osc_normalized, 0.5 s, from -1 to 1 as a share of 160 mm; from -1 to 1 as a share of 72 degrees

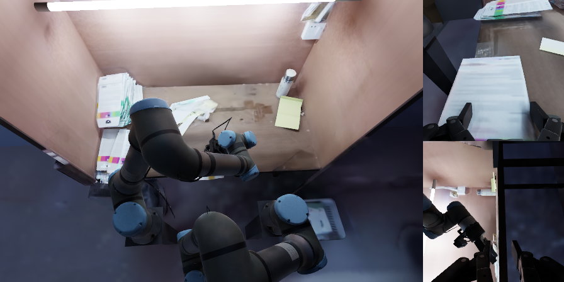R 26 -36 3, 91 -41 1, 0 -1 -100, 35. L 300 38 11, -4 77 -64, 100 0 -6, 88. Camera -141 9 1068, 47 -3 -88, -6 -100 0

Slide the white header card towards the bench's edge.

[0.000, 0.000, 0.000, 0.000, 0.000, 0.000, 0.18, 0.115, 0.003, 0.332, -0.012, 0.007, -0.040, -1.00]
